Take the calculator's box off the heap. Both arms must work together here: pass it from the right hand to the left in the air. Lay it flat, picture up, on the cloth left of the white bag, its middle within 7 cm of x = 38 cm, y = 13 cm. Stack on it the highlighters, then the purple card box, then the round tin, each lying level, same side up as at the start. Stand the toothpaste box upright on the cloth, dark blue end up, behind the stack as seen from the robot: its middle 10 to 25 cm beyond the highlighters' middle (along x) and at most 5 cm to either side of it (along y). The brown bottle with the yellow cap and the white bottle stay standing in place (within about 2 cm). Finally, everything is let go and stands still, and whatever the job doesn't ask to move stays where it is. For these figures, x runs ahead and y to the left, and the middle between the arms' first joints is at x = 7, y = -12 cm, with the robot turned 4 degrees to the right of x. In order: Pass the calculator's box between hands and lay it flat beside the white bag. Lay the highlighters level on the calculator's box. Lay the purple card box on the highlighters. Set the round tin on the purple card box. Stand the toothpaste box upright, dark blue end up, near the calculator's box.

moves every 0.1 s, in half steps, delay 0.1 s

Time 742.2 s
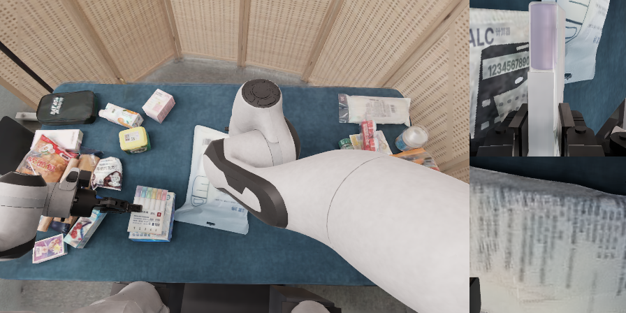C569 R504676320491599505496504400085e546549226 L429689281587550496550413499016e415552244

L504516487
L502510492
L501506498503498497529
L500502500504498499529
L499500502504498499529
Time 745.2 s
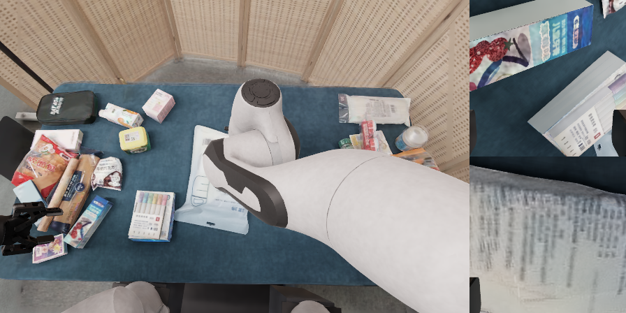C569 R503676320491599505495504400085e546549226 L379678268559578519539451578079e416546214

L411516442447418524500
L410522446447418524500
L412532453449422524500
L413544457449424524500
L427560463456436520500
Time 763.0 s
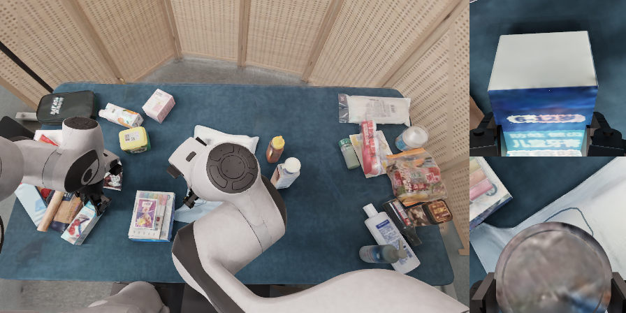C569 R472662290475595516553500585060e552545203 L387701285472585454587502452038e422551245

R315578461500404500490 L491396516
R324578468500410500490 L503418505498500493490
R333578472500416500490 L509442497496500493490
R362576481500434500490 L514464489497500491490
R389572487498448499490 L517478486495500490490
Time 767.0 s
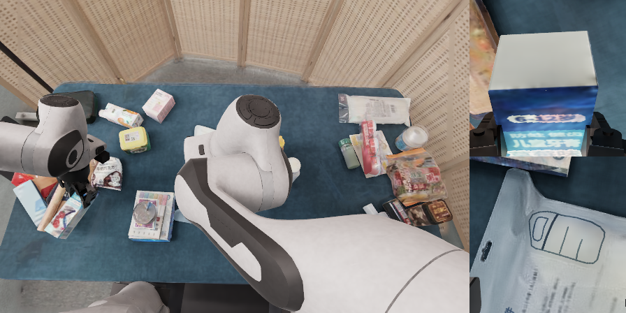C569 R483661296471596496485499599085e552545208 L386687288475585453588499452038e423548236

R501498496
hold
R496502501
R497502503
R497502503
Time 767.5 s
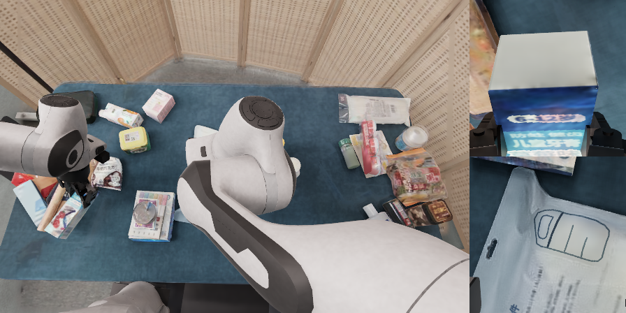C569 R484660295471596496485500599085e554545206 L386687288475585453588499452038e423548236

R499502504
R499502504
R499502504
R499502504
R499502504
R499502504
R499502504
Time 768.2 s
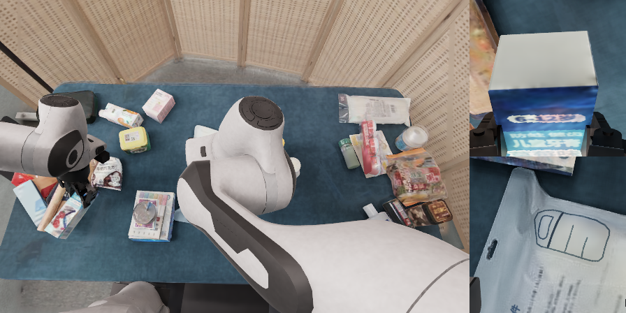C569 R484660295471596496486500599085e554545206 L386687288475585453588499452038e423548236

R499502504
R497502503
R497502503
R497500503
R497500503
R497498503
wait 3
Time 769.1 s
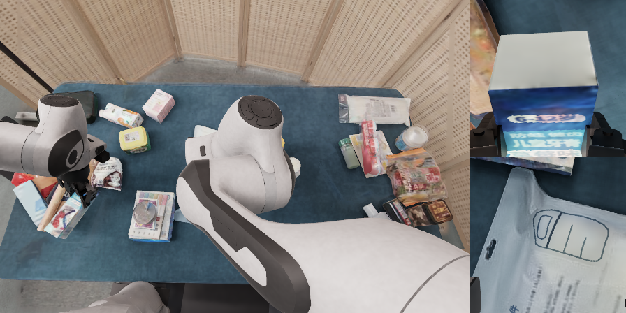C569 R484660295471596496486500599085e553545207 L385687288475585453588500452038e423548235

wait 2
L510490503504504495490
L517482507505508489490
L540458514513518472490
L561434520519528458490
L590406527529536440490
L607386526535544427490
L621376522538548422490
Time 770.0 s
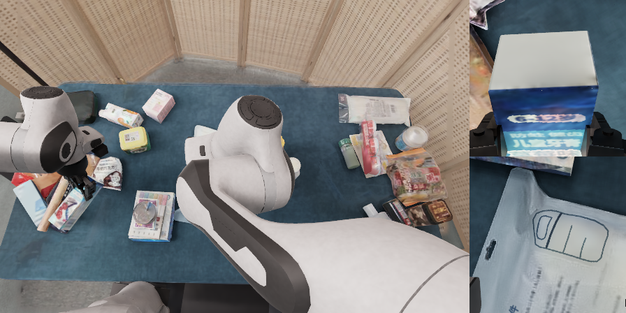C569 R484660295471596496486500599085e553545207 L391681294485592463580489441038e424546228

L627374515538552417490
L634386520538552417490
L637400529538554415490
L643420545538554415490
L643432560538556415490
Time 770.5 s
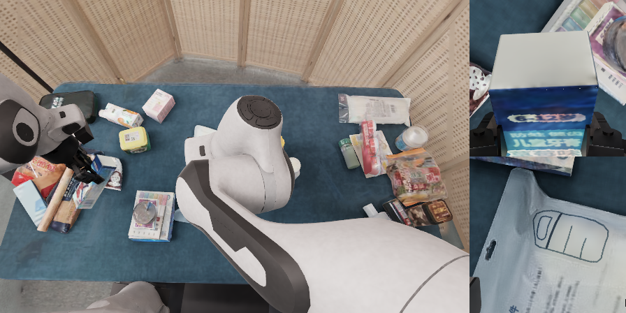C569 R484660295471596496486500599085e553545207 L411661301522596484551474418038e425545210

L633458572536556417490
L621478576536556417490
L593520578535556419490
L568554579537556419490
L540586575535550425490
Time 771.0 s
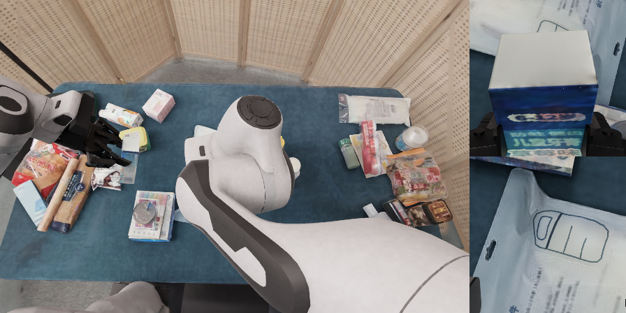C569 R484660295471596496486500599085e553545207 L432656312562578490510479403038e422546220

L520604571533546431490
L513600562527536445490
L509588553522528454490
L510562543518518468490
L512540535516512476490
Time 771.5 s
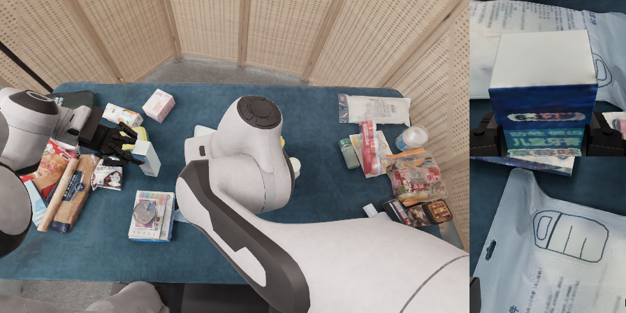C569 R484660295471596496486500599085e553545207 L434676319580557482483492402038e424555254

L515518527514506481490
L516506524513502483490
L516494522513500485490
L517494520512500487490
L517494520512500489490
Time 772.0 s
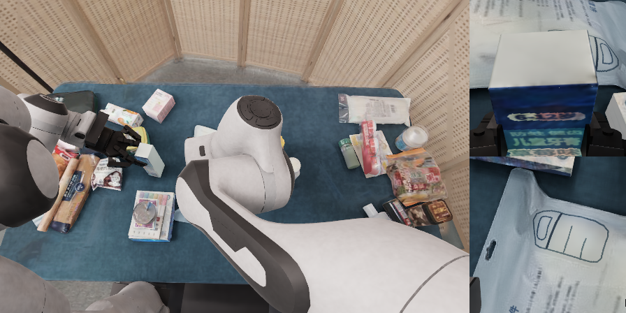C569 R484660295471596496486500599085e553545207 L433683321582553479480494402038e424561263

L517494520512500489490
L517494520512500489540
L517494520512500489540
L517494520512500489540
L517492520512500489539
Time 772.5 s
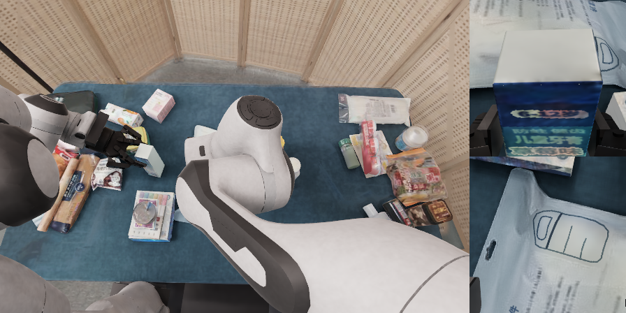C569 R484660295471596496486500599085e553545207 L434683321582553480479495402051e424562264

L512488514509500490529
L506486508506500493519
L492482500504500495510
L481478494
L460468494
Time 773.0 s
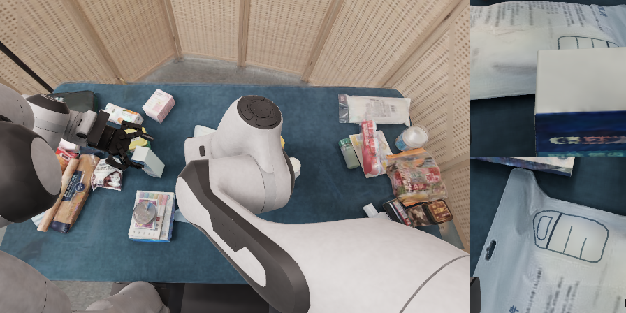C569 R484660295471596496486500599085e553545207 L435682323584551482479500402085e423562265

L442458493
L424440496
L412428494
L414412493497504503500
L421400493496504505500
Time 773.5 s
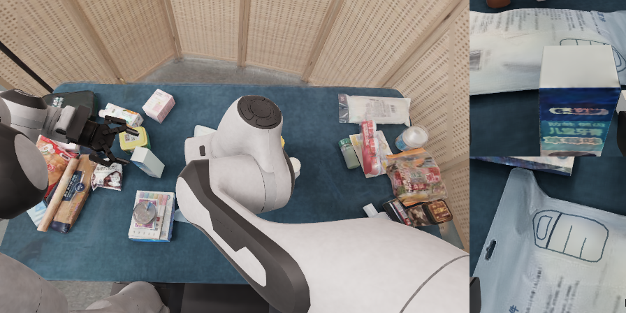C569 R484660295471596496486500599085e553545207 L424675325586549485481502402085e420562264

L438402490494504505500
L453406488492504506500
L471430485492502506500
L482452482489502507500
L491472481490502505500
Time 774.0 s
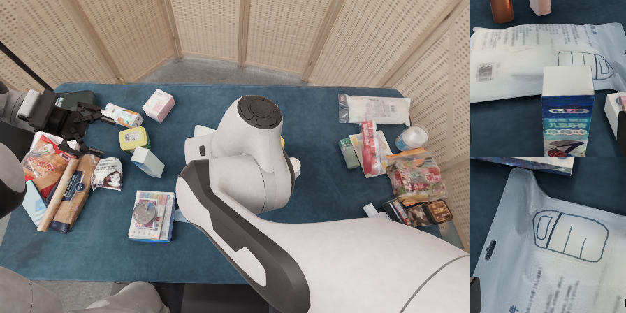C569 R484660295471596496486500599085e553545207 L414661326586548485480505402085e416560260

L496484480490502505500
L496488480490502505500
L496488480490500505500
L496488480490500505500
L496490480490500505500
L495488482494500507500
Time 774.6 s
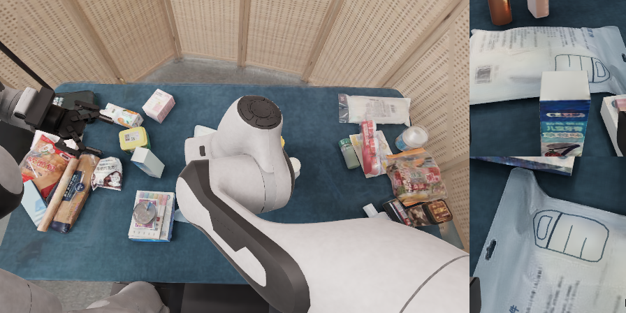C569 R484660295471596496486500599085e553545207 L414660326586549483480503402085e416559259

L497488489
L500490492
L504496495
L507502496
L507508496
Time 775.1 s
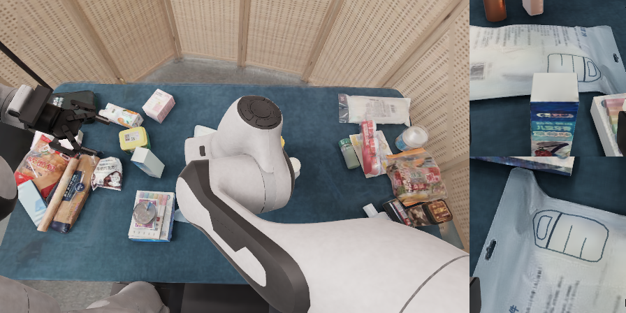C569 R484660295471596496486500599085e553545207 L412657324585550482480500402085e416558257

L507508498
L504508501
L499504504
L496504505
L496504505
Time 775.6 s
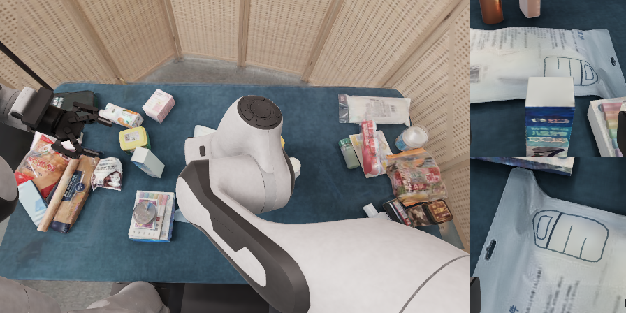C569 R484660295471596496486500599085e553545207 L414658323585550482479499402085e417558257

L496502505
L499502504
hold
hold
hold
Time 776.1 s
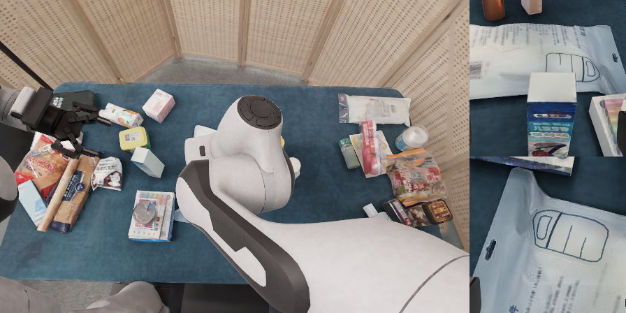C569 R484660295471596496486500599085e553545207 L413658324584551482480500402085e417558257

hold
hold
hold
hold
hold
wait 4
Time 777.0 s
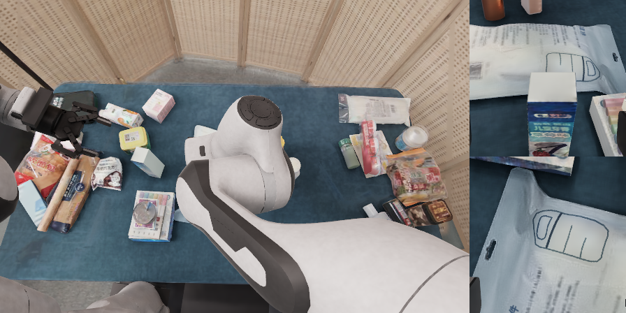C569 R484660295471596496486500599085e553545207 L413658324584551482479500402085e417558257

hold
hold
hold
hold
hold
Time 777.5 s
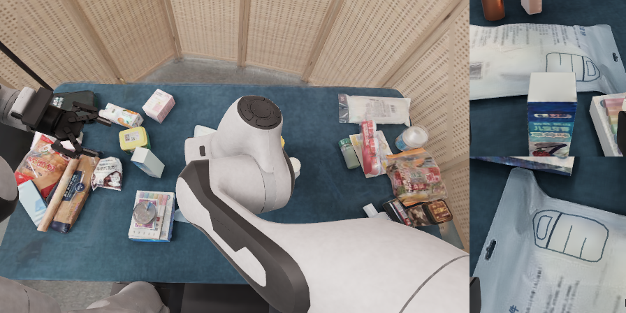C569 R484660295471596496486500599085e553545207 L413658324584551482479500402085e417558257

done
